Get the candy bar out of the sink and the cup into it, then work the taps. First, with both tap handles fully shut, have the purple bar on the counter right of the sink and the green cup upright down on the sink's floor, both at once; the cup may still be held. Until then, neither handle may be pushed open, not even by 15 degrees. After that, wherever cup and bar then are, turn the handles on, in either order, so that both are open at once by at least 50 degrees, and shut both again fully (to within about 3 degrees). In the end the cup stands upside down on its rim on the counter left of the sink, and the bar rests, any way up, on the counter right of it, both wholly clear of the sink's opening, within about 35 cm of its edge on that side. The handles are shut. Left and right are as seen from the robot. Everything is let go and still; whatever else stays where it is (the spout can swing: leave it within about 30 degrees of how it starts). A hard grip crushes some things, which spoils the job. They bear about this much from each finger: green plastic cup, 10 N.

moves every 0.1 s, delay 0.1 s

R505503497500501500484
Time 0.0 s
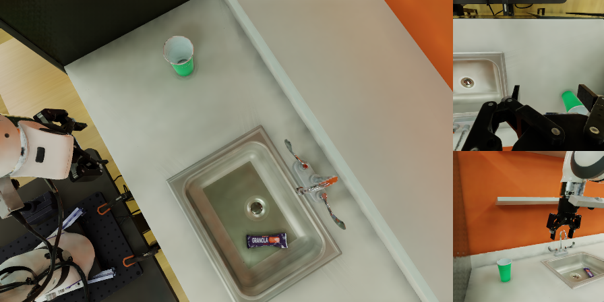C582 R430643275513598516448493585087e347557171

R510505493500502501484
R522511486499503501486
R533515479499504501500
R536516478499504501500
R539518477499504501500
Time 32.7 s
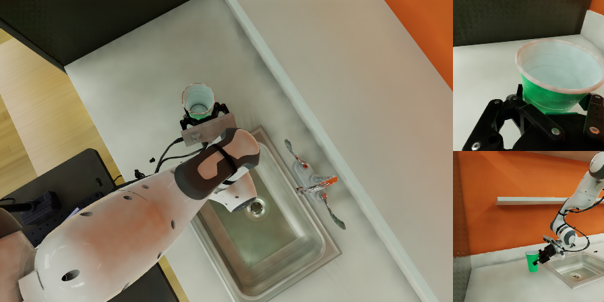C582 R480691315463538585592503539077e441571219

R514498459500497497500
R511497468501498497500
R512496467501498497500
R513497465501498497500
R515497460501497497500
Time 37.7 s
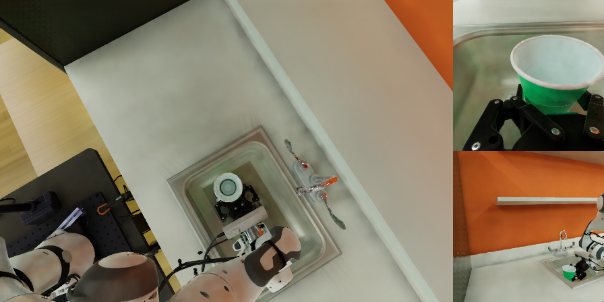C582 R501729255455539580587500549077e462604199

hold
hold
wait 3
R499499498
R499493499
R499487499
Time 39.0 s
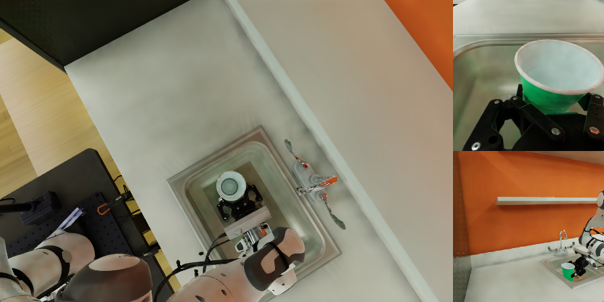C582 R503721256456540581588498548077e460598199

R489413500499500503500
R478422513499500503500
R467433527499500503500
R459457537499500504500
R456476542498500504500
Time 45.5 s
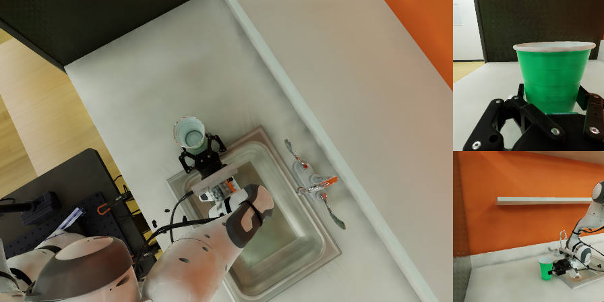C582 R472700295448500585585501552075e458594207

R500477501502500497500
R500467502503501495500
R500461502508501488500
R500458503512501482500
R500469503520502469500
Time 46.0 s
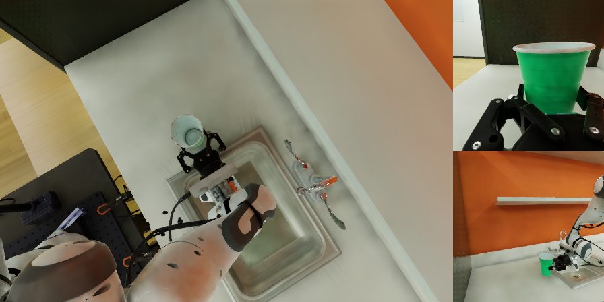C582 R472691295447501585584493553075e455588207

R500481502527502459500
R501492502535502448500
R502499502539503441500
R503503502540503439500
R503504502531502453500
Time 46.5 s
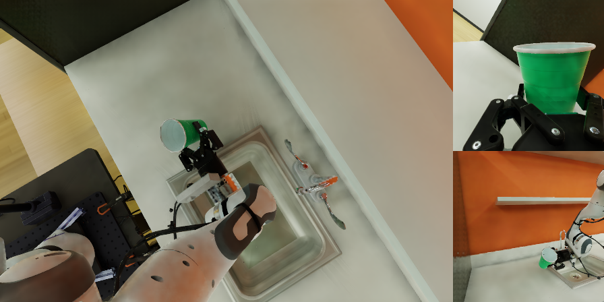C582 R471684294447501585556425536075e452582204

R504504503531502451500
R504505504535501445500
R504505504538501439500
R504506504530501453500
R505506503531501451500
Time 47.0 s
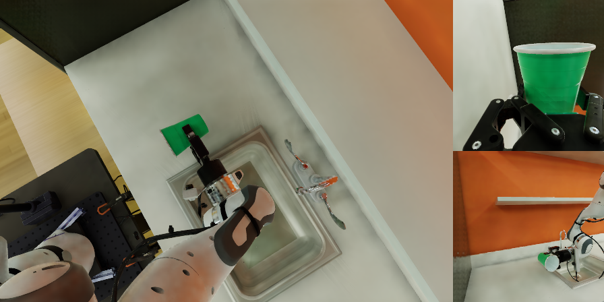C582 R471683294447501585502400502075e452582202

R505506503535501445500
R505506504539501439500
R505505504530501453500
R506505504532501451500
R506505504533501449500
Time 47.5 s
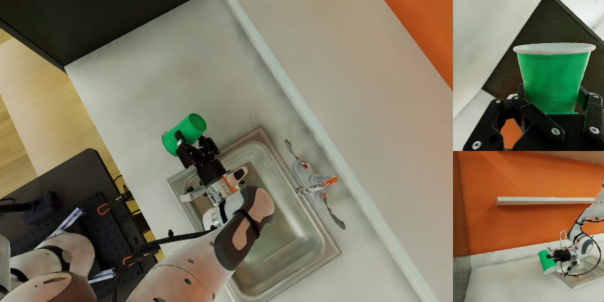C582 R470684294447501585439429464075e453583198

R506505504536501444500
R506511504531501452500
R506517504526502461500
R507521504519502474500
R507522505514502483500
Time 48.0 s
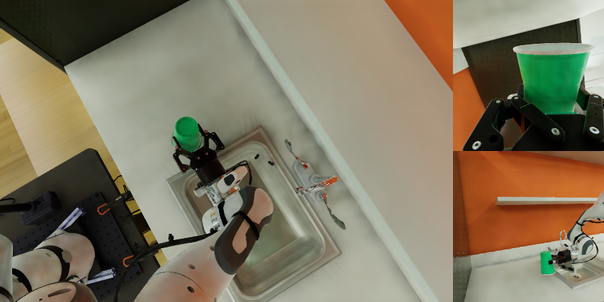C582 R469687293448502585416486448075e454585195

R509520506510501489500
R511517507508501491500e513529481
R512515507506501493500e512528480
R513513507505502495500
R514511506505503496500
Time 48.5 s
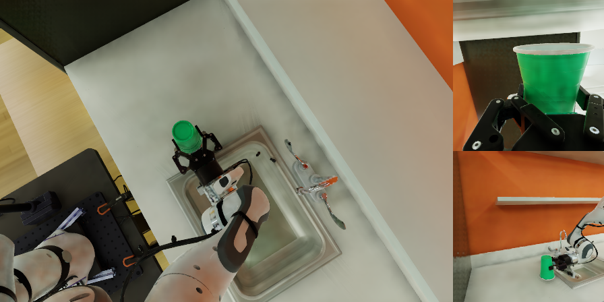C582 R468692294447502585415495447075e456590193

R513511506505503497500
R512509507505502497500e508525483
R512507507504502497500e507522484
R513505507504502497500
R514503506504502498500
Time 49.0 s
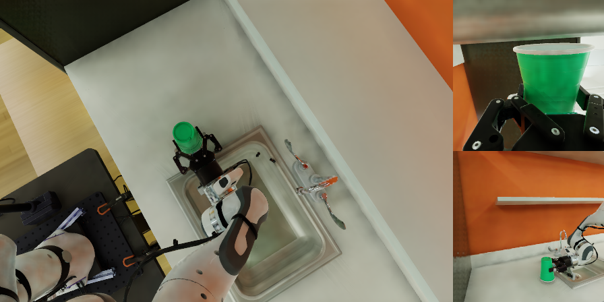C582 R468694293447502585415496447075e457593190

R514502506504502498500
R513502507504502498500
R511502506503502498500
R507503504
R503502501
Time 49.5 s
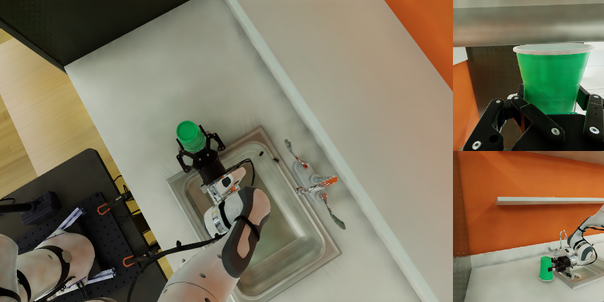C582 R471695295449500586414498449075e458596188

hold
hold
hold
hold
hold
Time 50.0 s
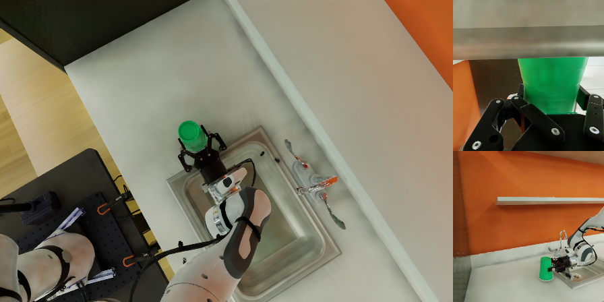C582 R472695295449499586414499449075e459598187

hold
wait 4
R499499499499500500512
R499499499499500500512
R499499499499500500510
hold
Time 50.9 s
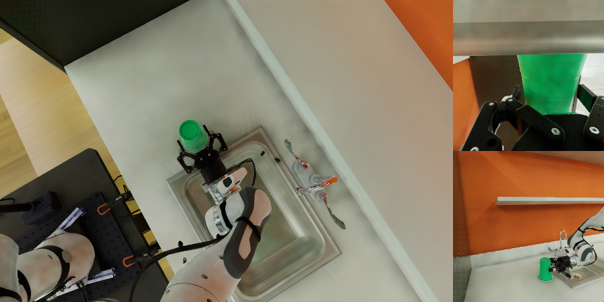C582 R472695295449500586414500449087e459598187

hold
hold
hold
hold
hold
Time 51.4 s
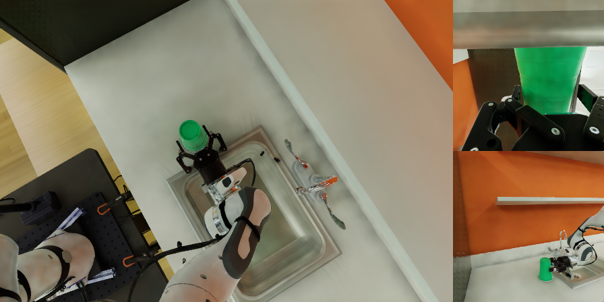C582 R471695295449500586414500449087e458596187

hold
R504498495
R507495490
R514488479
R520482470e493493477
R521478465e492493474
R525478462498501501500
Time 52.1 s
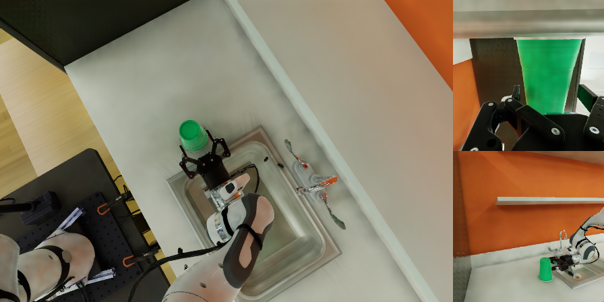C582 R475693290450502587413500450087e457595185

R528480463495504501500
R529481464493505501500
R520484474494503501500e488484485
R519487474491504501500e486480488
R521490474489506501500
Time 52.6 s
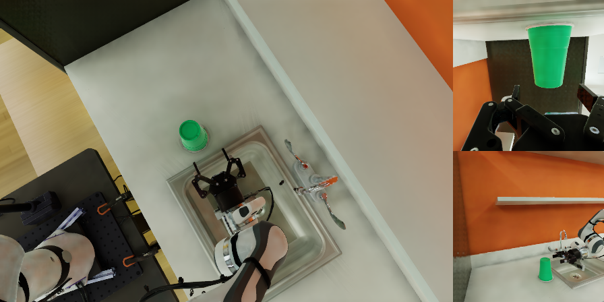C582 R487688276457508590410497457087e452588178

R522493475488508500500
R526493472486509500500
R528493470485511500500
R527493472486511500500
R528492471485512500500
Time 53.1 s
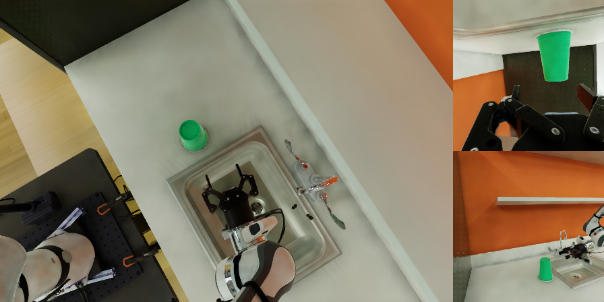C582 R498686264468525591405492469087e446579176

R530492471485513500500
R528493473486512500500
R529492472486512500500
R531493471486513500500
R529494473487513501500
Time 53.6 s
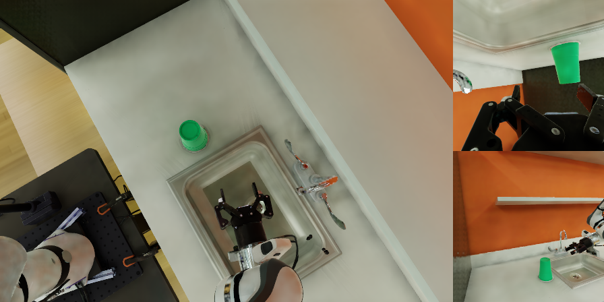C582 R509685253480542589402490483087e440571178

R530494473487513501500
R531494472486513501500
R529495475487512500500
R530496474486512500500
R531497473485512500500
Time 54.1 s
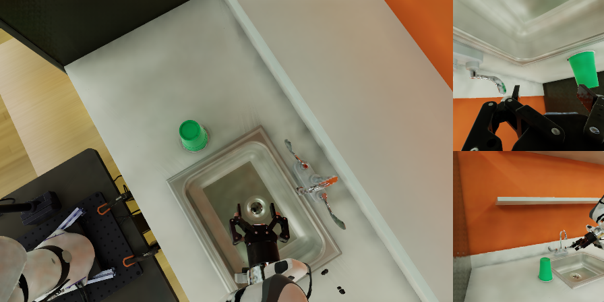C582 R521682241495557582401490501087e435565180

R529498475486511501500
R530498474485511501500
R533497472485511501500
R532498475486511501500
R537498477487511501500
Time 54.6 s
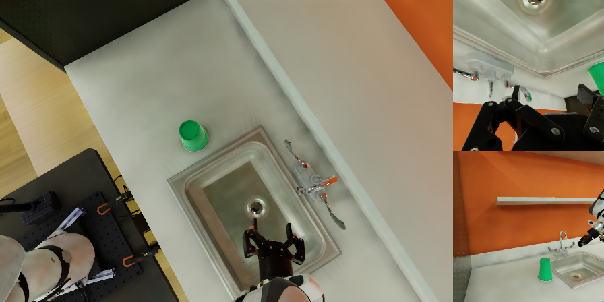C582 R533680228509572568402494520087e432562184

R541499480487511501500
R544500482487512501500
R548502490489511501462
R552504498491511501462
R556507503493511502464
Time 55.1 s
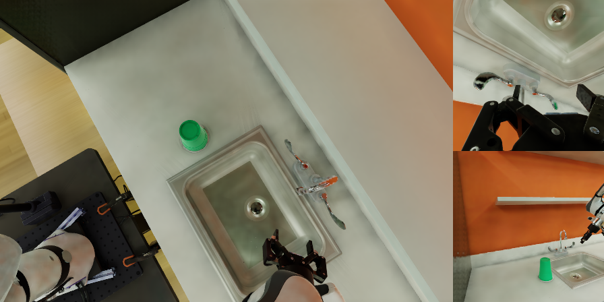C582 R546677221519582554406500534075e433562188

R547511505496508502474
R547515510498507502484
R549517513499507502494
R554517516499507502500
R547516515500506502500
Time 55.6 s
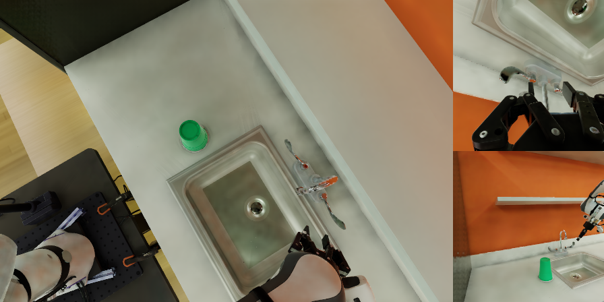C582 R561675223524585548410501543049e440567191

R548516517500506502500
R550517518500506502500
R553517520500506502500
R545518517500505502500
R544524517500505502500
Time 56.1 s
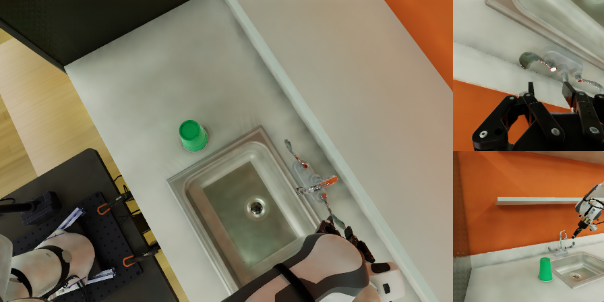C582 R574675229527584546413502549049e447575194

R541528515500505503500
R536528513500504503500
R526534509500503503500
R516537505500502503500
R509537501500501503500
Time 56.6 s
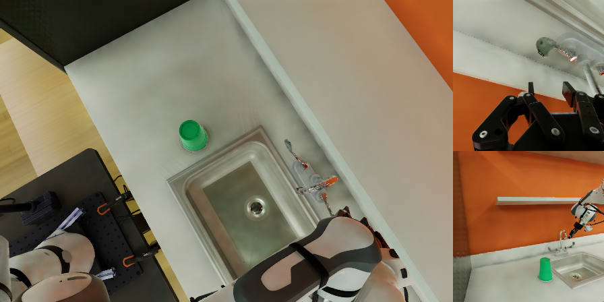C582 R585678234530584545415502553049e454585197

R507535500500501503500
R506530500
R506527500
R506526500
R505526500
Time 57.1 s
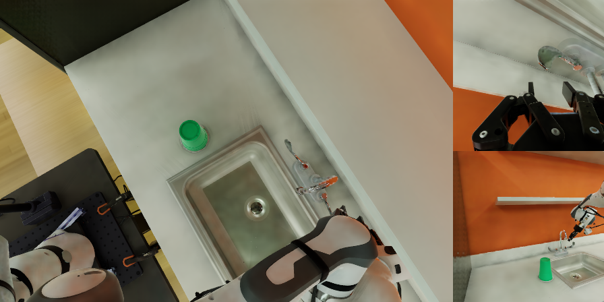C582 R586685234529585545415500553049e456589198

R505527500
R505527500
R505524501
R505521501
R505518501
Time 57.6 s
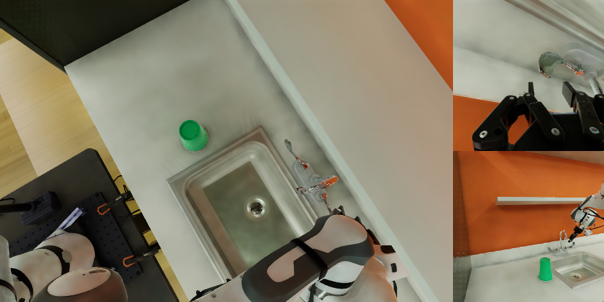C582 R585688233528585545416500554049e457590198

R505517501
R505517502
R505517502
R505516502
R504512501
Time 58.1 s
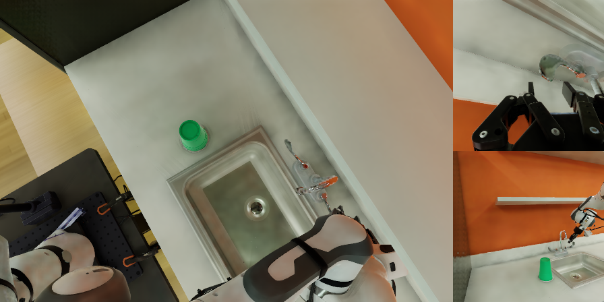C582 R586690233528585545416500554049e457591198

R503506500
R502501500
R501497500
R500496500
R498498500
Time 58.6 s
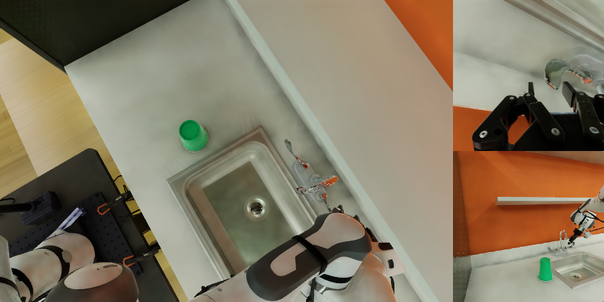C582 R587692233529585545416500554049e459595198

R497499500
R496500500
R496500500
R496500500
R496500500
R496500500
R490500497
R484500494
R473498490499500501500
R464496485499501501500
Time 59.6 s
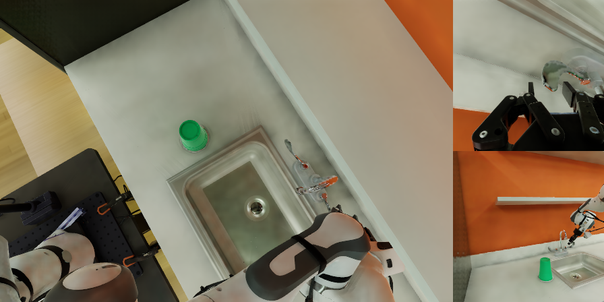C582 R585694233527586544415500553049e457592198

R455494484498501501500
R448493486498502502500
R457492491
R453492497498502501500
R450492501498502501500
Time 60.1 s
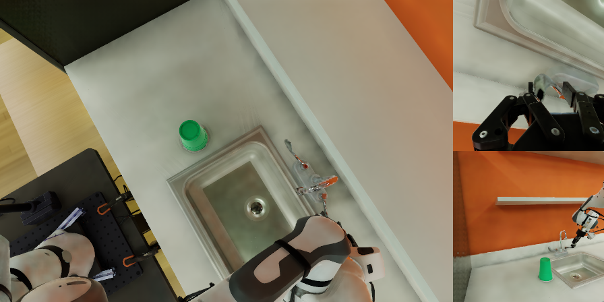C582 R572694228525588540416500554049e452582196

R458493503
R454493505499502501500
R452493506498502501500
R449490499
R448487491
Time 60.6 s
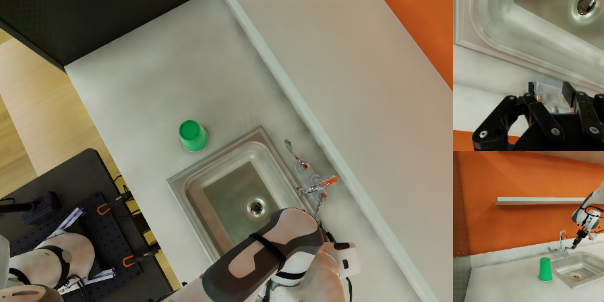C582 R559694230524590537417499555049e445573197

R448482484499505500500
R448478479499507500500
R454477480499508500500
R460479499499512500500
R466483518499517500500
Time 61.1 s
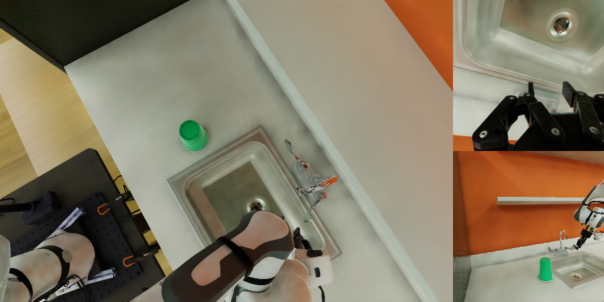C582 R543690225524591534420499560049e435563198

R474487527499518501500
R476490537499520501500
R478491539499521501500
R482492531498520501500
R482491531498520501500
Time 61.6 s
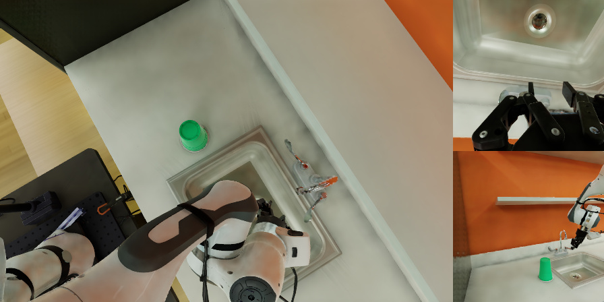C582 R534687237528592527434498575049e427557205

R482491532498522501500
R484491529498520501500
R484490533499520500500
R485490536499522500500
R488491531499520500500
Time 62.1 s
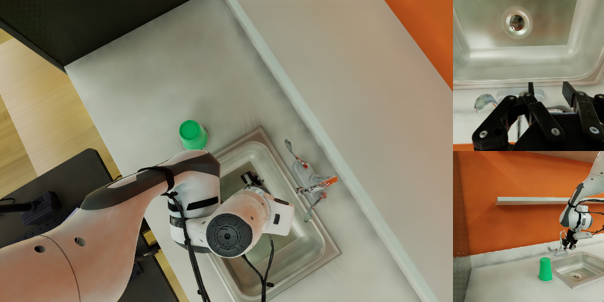C582 R528686251531594517453499588049e422555214

R500490533500518498500
R512490534501517496500
R522491536501517495500
R535493535501515494500
R544496534501513493500
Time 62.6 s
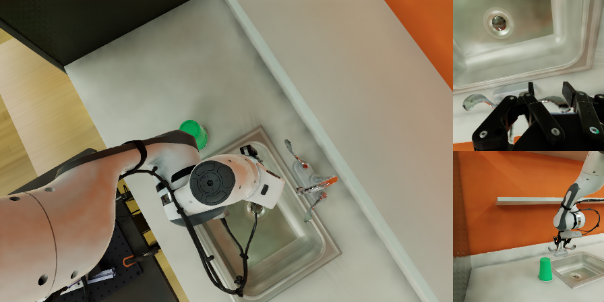C582 R527682264536593510472500596049e418556223

R551499531501511493500
R544501523500508494500
R545501523500507494500
R546500525500508493500
R549498529500508492500
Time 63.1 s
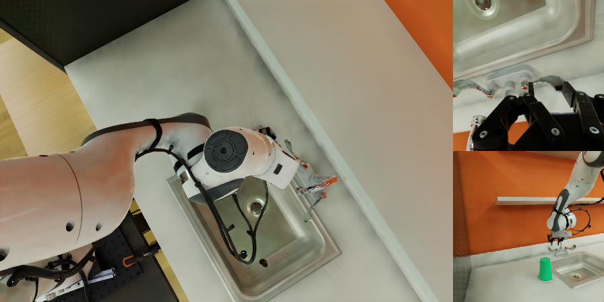C582 R539681273543590508483500599049e422562233

R541499526500507494500e516527526
R541505528500507494500e518532527
R543510527500508494500
R535522519500506495500
R524534512499504497500
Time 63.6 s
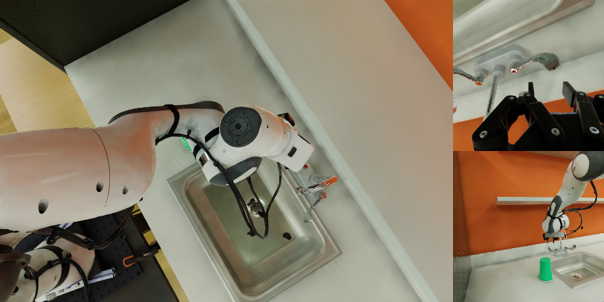C582 R553681282551586505491499600049e427571241

R515536507499503498500
R511532504500502498500
R510519505
R510509505
R510502505
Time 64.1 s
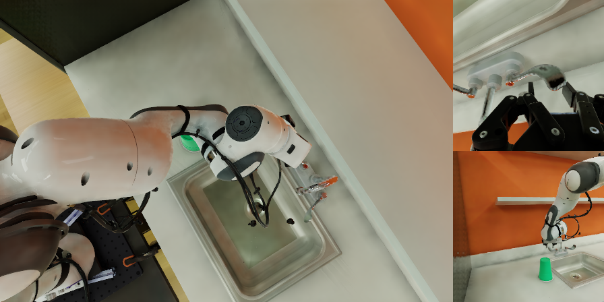C582 R554692283551586502493502600049e430578246

R509499505
R509499505
R508500504
R507502503
R505503502
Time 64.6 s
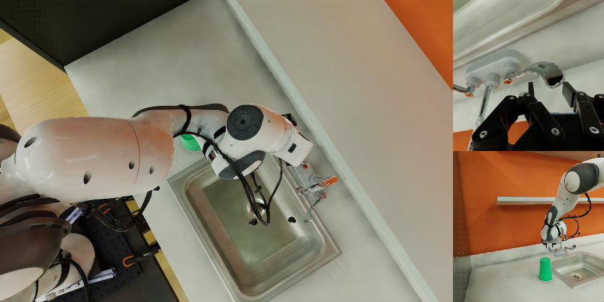C582 R556691283552585503493501600049e431579246

R499503498
R492502494
R482500486
R472500478500499502500
R464498468500499504500
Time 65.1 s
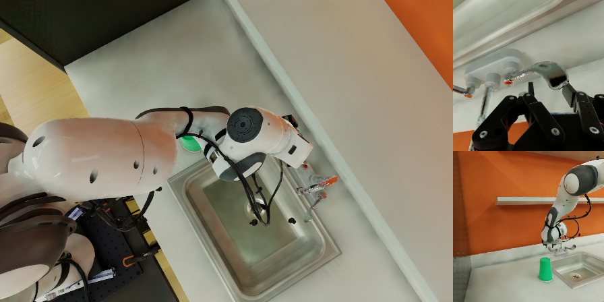C582 R556693282553585503494500600049e431579246

R458495462500498506500
R458491456499497507500
R460492454499496507500
R465492460499496506500
R467493466500496506500
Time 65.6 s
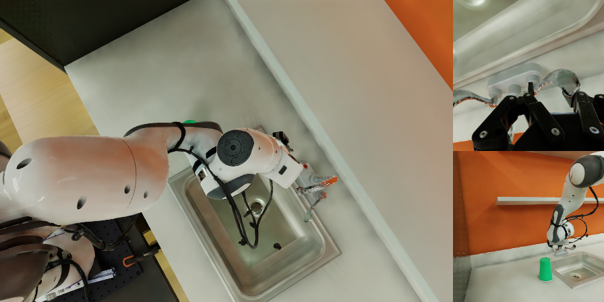C582 R548694268549587503495500600049e430572240

R470493473500496505500
R472493478499495504500
R473494481499495504500
R475494484499495503500
R478495488499496503500
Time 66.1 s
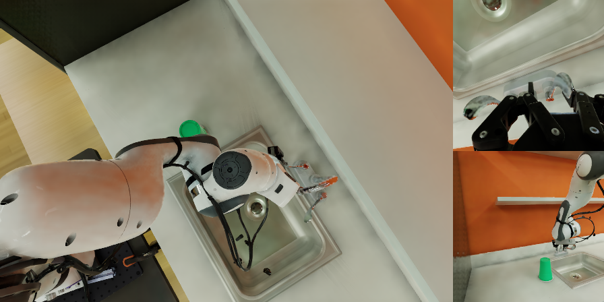C582 R544693261546589503494500600049e429568235

R479495489499496503500
R479495489499496503500
R479495487499496503500
R479495486499496503500
R480495488499496503500
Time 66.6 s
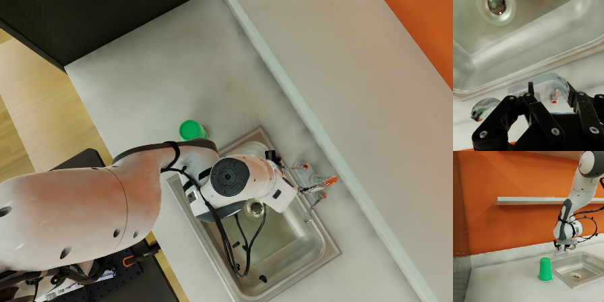C582 R542693259545589503494499600049e429566233

R481495491499496502500
R482495493499496502500
R483495495499496502500
R484495495499496502500
R485495495499496502500
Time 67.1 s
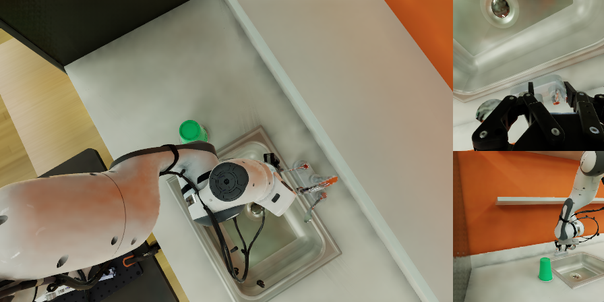C582 R541693257545589504493499600049e428565231

R487495496499497501500
R490496497
R494498499
R498499500
hold
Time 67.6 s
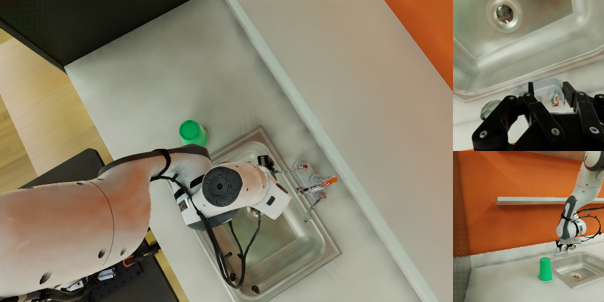C582 R537692256543590504490500600049e426563229

R502502501
R503502501
R503502501
R503502501
R503502501
R503502501
R503502501
R503502501
R503501501
R503500501
R503500500
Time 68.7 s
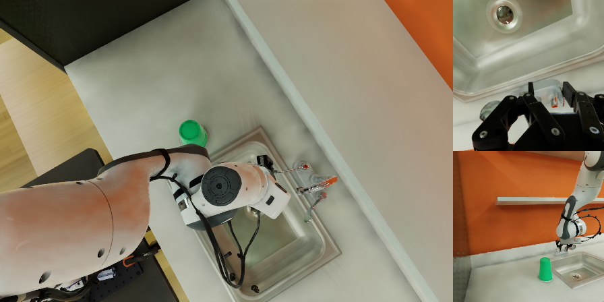C582 R537692256543590504490500599049e426563229

hold
hold
hold
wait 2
R499500507
R499500514
